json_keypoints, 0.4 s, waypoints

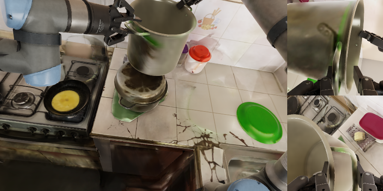R 670 -365 428, 17 54 -82, 46 -78 -42, 42. L 538 -139 442, 31 -88 -36, 18 -32 93, 34. Camera 80 3 751, 52 -26 -81, -27 -95 13
{"right": {"points": [649.2, -429.5, 527.0, 655.6, -340.2, 441.3, 684.1, -389.2, 415.1]}, "left": {"points": [501.2, -33.5, 485.9, 542.9, -147.7, 467.5, 533.1, -130.4, 417.3]}}

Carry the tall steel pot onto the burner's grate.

{"right": {"points": [705.2, -325.1, 520.4, 733.2, -255.2, 426.2, 740.2, -274.1, 417.0]}, "left": {"points": [617.9, 85.6, 476.5, 651.8, -31.1, 457.1, 644.5, -12.1, 406.6]}}
